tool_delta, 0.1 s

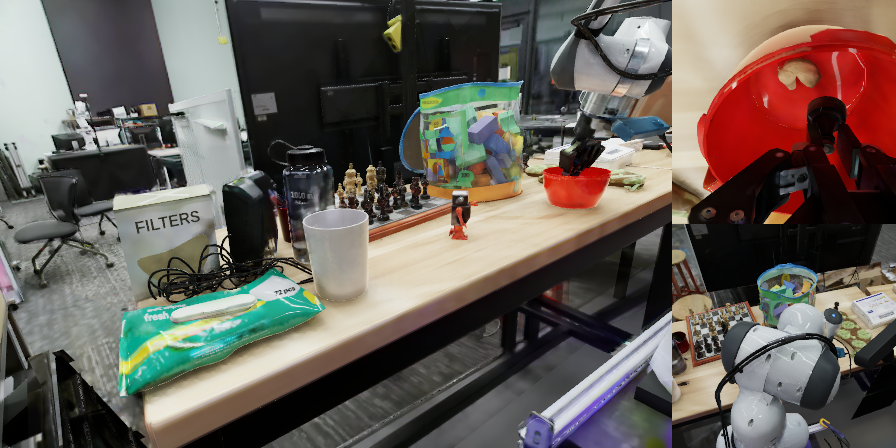R 553 217 847, -15 95 29, -90 -1 -44, 19. Camera 277, -3 31 95, 100 9 0

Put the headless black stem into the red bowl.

R499497507500500500481
